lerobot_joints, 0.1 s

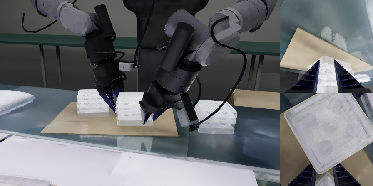R joints -50 -59 74 -118 -52 49 -86, 285 -89 38, 14 43 -89, 95 -30 0, 34. L joints -63 28 -59 -57 93 76 5, 344 20 38, -29 -36 -89, 78 -62 0, 36. Camera 942 138 318, -92 -23 -31, -24 97 1
{"right_j1.pos": -50.0, "right_j2.pos": -59.3, "right_j3.pos": 74.0, "right_j4.pos": -118.4, "right_j5.pos": -51.8, "right_j6.pos": 49.0, "right_j7.pos": -86.5, "right_grip.pos": 33, "left_j1.pos": -62.7, "left_j2.pos": 28.5, "left_j3.pos": -59.2, "left_j4.pos": -57.3, "left_j5.pos": 93.1, "left_j6.pos": 75.9, "left_j7.pos": 5.4, "left_grip.pos": 34}

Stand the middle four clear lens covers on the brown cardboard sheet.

{"right_j1.pos": -48.9, "right_j2.pos": -59.2, "right_j3.pos": 73.4, "right_j4.pos": -117.0, "right_j5.pos": -52.1, "right_j6.pos": 47.5, "right_j7.pos": -88.0, "right_grip.pos": 29, "left_j1.pos": -63.0, "left_j2.pos": 26.5, "left_j3.pos": -59.3, "left_j4.pos": -54.7, "left_j5.pos": 92.9, "left_j6.pos": 75.3, "left_j7.pos": 6.3, "left_grip.pos": 30}
